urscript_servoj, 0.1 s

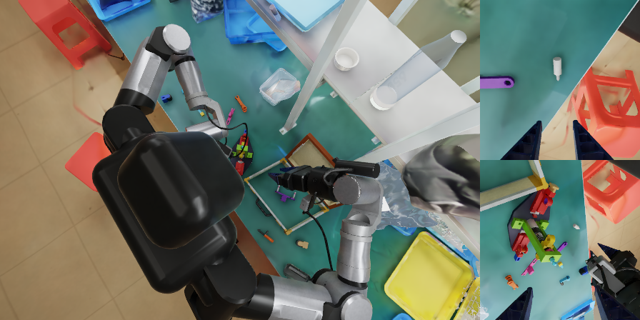R joints -59 -59 37 -102 -113 87 70, 295 -72 282, -32 52 -79, -87 16 46, 54. L joints -77 61 -95 -143 68 84 47, 147 209 121, -9 19 -98, -88 -47 -1, 29. Camera 118 -109 1044, 13 19 -97, 81 -58 0
servoj([-1.0323, -1.0296, 0.6430, -1.7805, -1.9645, 1.5110, 1.2299]) # right
rq_move(121) # right
servoj([-1.3486, 1.0582, -1.6510, -2.4901, 1.1954, 1.4619, 0.8187]) # left
rq_move(184) # left

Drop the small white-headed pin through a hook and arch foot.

rq_move(122) # right
servoj([-1.3449, 1.0539, -1.6553, -2.4845, 1.1919, 1.4590, 0.8190]) # left
rq_move(186) # left
